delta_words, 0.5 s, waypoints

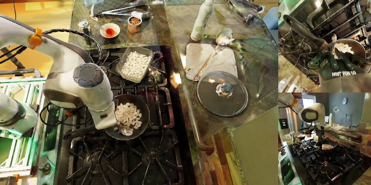R -120 703 235, 0 100 0, 48 0 88, 26. Camera 798, 0 89 46, 100 0 0

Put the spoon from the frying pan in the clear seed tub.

R right 1 tipaway 0 close 2
